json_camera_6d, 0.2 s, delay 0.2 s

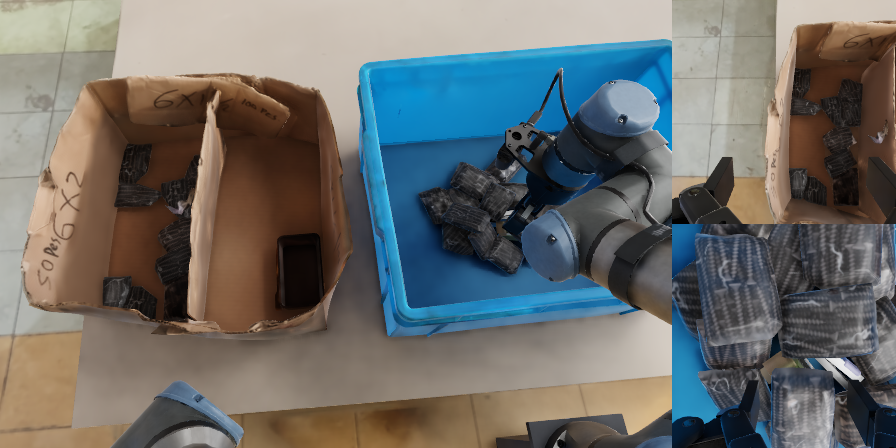R 327 -15 844, -6 40 91, 63 -70 35, 60. L -377 -58 452, -10 -11 99, 99 -6 9, 88. Camera 836, 4 -38 -92
{"right": {"position": [0.327, -0.015, 0.844], "rotation": [-0.777, -0.594, 0.211, 0.627, -0.697, 0.347], "gripper": 0.060}, "left": {"position": [-0.377, -0.058, 0.452], "rotation": [-0.045, -0.993, -0.111, 0.994, -0.056, 0.092], "gripper": 0.088}}

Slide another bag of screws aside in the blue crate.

{"right": {"position": [0.327, -0.010, 0.855], "rotation": [-0.777, -0.593, 0.213, 0.627, -0.696, 0.350], "gripper": 0.060}, "left": {"position": [-0.377, -0.058, 0.452], "rotation": [-0.045, -0.993, -0.111, 0.994, -0.056, 0.092], "gripper": 0.088}}
